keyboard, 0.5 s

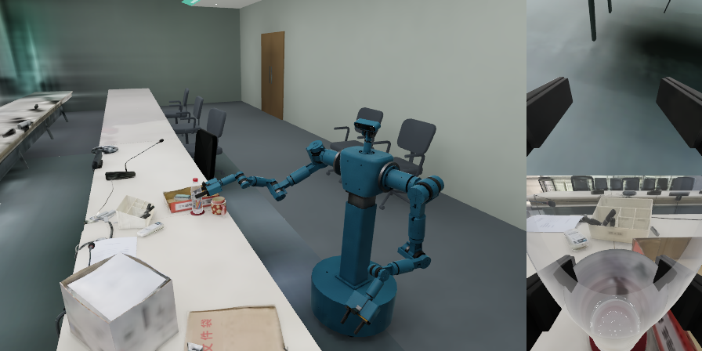R -416 845 1974, -89 31 -32, -34 0 94, 62. L 410 1234 1292, -61 66 -44, -60 -2 80, 72. Base. Camera 975, 0 34 94, 100 0 0

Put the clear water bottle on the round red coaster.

R> f4 w1 x5
